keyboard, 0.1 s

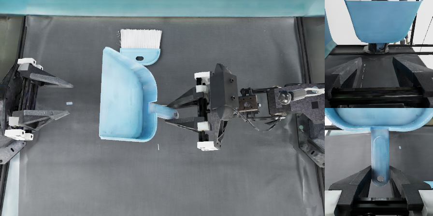R 11 584 158, -93 36 -1, 0 1 100, 23. L -191 519 173, 100 -8 -1, -1 -1 -100, 48. Camera 815, -1 96 28, 100 1 0

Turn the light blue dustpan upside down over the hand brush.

R> r1 x23 L> d20 r2 l4
